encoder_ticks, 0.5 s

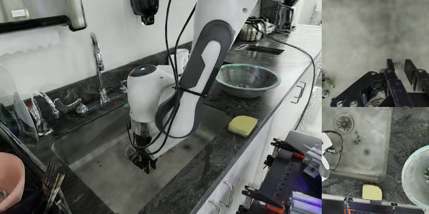R joints 18 35 5 -123 -8 159 42, 513 224 47, 2 0 -100, 23 97 0, 21. Camera 193 590 572, 50 -69 -52, -82 -57 -3
2252,2442,2107,647,1954,3853,2524,21

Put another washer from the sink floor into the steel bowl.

2121,2188,2154,485,2012,3751,2337,0
